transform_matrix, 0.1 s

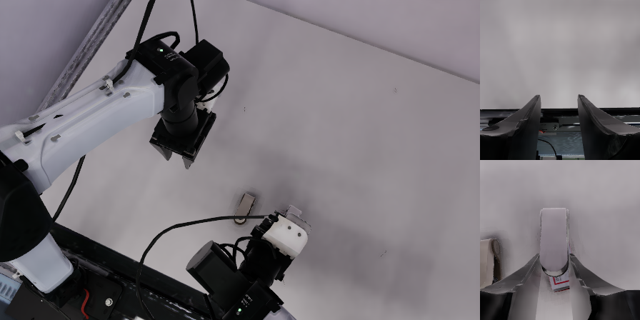R 251 -33 75, 88 -18 -43, -18 -98 3, 27. L 302 203 108, -2 0 -100, -1 -100 0, 34. Camera 143 11 759, 29 12 -95, 40 -92 1
right matrix: 0.430 -0.183 0.884 0.251 -0.052 -0.983 -0.178 -0.033 0.902 0.031 -0.432 0.075; gripper: 0.027
left matrix: 1.000 -0.010 -0.016 0.302 -0.010 -1.000 0.002 0.203 -0.016 -0.002 -1.000 0.108; gripper: 0.034

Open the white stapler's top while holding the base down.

right matrix: 0.410 -0.132 0.902 0.248 -0.045 -0.991 -0.125 0.018 0.911 0.011 -0.412 0.083; gripper: 0.000
left matrix: 1.000 -0.010 -0.018 0.301 -0.010 -1.000 0.003 0.203 -0.018 -0.002 -1.000 0.108; gripper: 0.033
